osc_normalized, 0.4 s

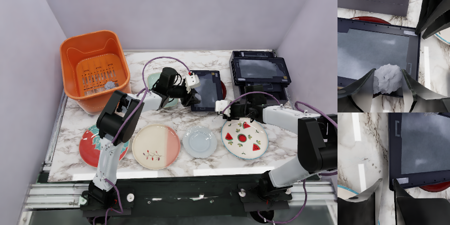R 344 -190 45, 37 67 -65, 89 -5 45, 18. L 408 -82 79, 11 -96 -26, -99 -12 1, 40. Camera -102 76 851, 49 -2 -87, -4 -100 0

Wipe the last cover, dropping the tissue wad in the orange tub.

[-0.007, 0.008, 0.185, 0.005, -0.001, -0.016, 0.60, 0.075, 0.478, 0.458, 0.022, 0.008, 0.443, 0.33]
